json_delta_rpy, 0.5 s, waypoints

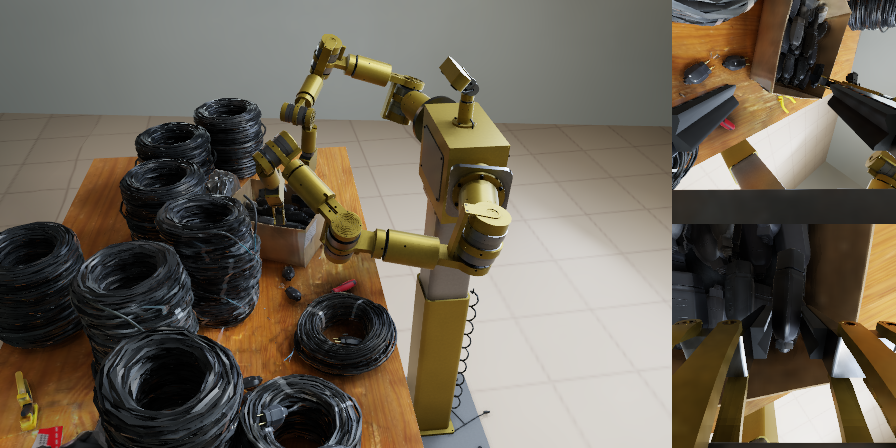R 408 -299 162, 5 -21 -98, -42 -89 17, 26. L 491 12 340, -12 -64 -76, -6 -76 65, 89. Camera 492 1559 1326, -9 -82 -56, -99 11 0

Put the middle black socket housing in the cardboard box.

{"right": {"position": {"x": 0.0, "y": 0.0, "z": -6.4}, "rotation": {"roll": -0.1, "pitch": 0.0, "yaw": 0.1}, "grip": 0.00}, "left": {"position": {"x": 0.0, "y": -0.1, "z": 0.0}, "grip": 1.00}}
